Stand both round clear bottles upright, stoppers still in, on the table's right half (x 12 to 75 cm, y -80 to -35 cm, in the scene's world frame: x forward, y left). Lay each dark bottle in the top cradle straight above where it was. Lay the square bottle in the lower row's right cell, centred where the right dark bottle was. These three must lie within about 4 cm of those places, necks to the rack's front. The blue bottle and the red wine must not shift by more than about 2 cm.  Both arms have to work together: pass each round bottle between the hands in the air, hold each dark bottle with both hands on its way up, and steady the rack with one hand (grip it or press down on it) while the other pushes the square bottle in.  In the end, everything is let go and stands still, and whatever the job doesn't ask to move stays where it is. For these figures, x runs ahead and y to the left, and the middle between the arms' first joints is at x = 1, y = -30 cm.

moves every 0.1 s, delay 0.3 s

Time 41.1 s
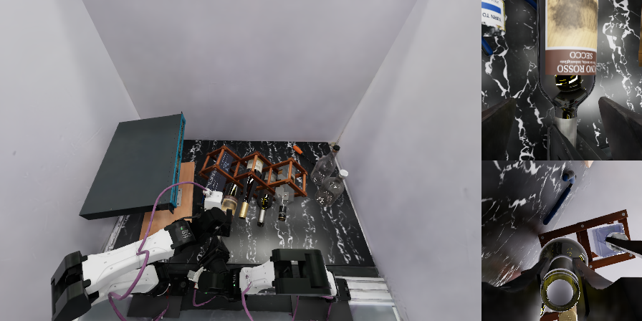C551 R482704312457537583449415511027 L486690326523567571597490478086

R505484503503507502490 L506497501501503498500
R505484503503507503490 L505497500501503498500
R505485503503507503490 L504498500501502498500
R506486503504506502490 L503498500
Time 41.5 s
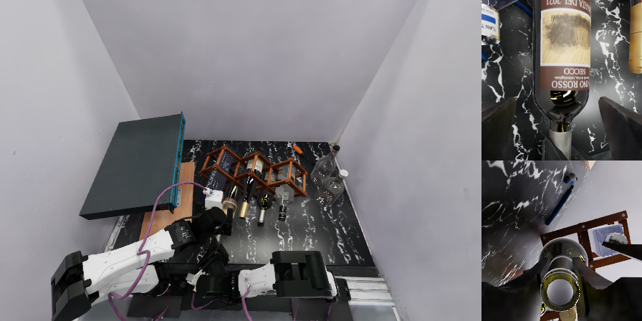C551 R481704311457537582449415512027 L487689327525565572597487478086

R507487504504505501490 L502498500
R507489504504504501490
R505490504503503501490
R504491504503502501490
